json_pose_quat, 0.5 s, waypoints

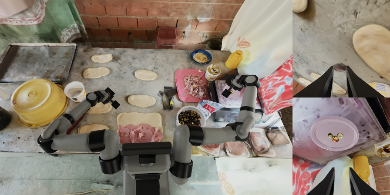R 455 -606 226, 33 -36 -87, 74 67 0, 20. L 460 240 126, 38 -3 -93, -65 71 -29, 18. Camera -133 16 1102, 51 -3 -86, -5 -100 1
{"right": {"position": [0.455, -0.606, 0.226], "rotation": [0.231, 0.393, 0.884, -0.100], "gripper": 0.020}, "left": {"position": [0.460, 0.240, 0.126], "rotation": [0.172, -0.373, 0.907, -0.088], "gripper": 0.018}}

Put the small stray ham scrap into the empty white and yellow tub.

{"right": {"position": [0.455, -0.607, 0.226], "rotation": [0.231, 0.393, 0.884, -0.101], "gripper": 0.022}, "left": {"position": [0.512, 0.393, 0.150], "rotation": [0.156, -0.632, 0.756, -0.073], "gripper": 0.015}}
